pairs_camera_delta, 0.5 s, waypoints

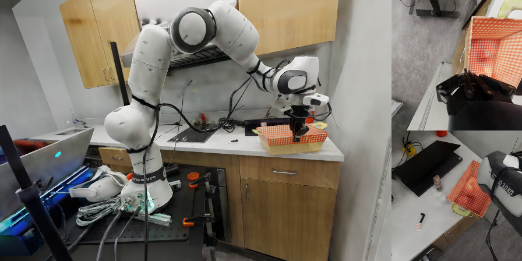R 456 39 724, 14 91 40, 7 -41 91, 4. Camera 573, -13 -95 -27

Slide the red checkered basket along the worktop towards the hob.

position x=-180 y=-7 z=+119 rotation rx=+3.2 ry=+19.2 rz=+5.0 grip=-3
